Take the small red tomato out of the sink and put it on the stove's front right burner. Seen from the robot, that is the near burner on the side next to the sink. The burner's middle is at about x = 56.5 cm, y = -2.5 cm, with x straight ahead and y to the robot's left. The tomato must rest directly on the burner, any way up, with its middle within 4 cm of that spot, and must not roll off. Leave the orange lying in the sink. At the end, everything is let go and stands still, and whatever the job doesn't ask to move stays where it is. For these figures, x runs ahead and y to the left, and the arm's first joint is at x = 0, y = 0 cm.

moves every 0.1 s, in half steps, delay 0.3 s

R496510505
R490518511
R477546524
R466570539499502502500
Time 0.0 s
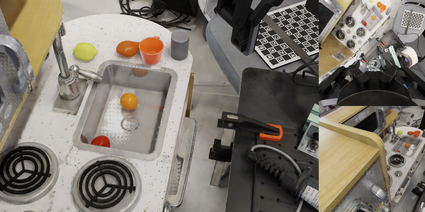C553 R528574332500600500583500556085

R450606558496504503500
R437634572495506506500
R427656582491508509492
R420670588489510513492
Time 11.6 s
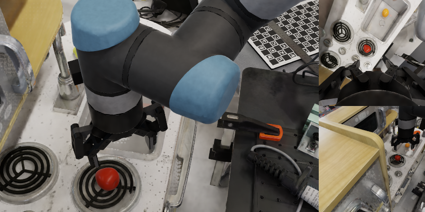C553 R484657346500600500593500538085

hold
hold
hold
hold
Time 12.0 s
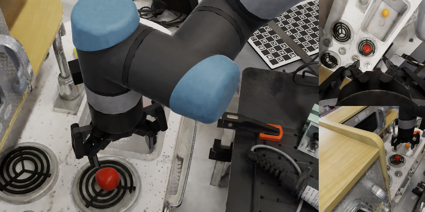C553 R484657346500600500593500538085

hold
hold
hold
hold
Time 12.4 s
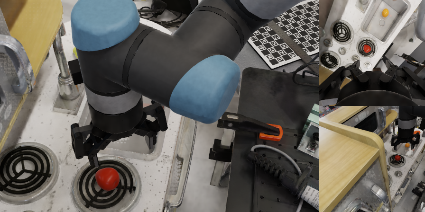C553 R484657346500600500593500538085

hold
hold
hold
hold
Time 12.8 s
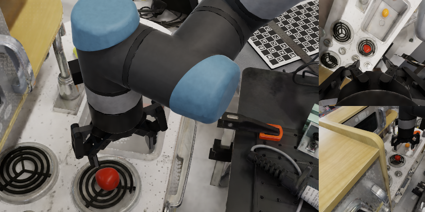C553 R484657346500600500593500538085

done
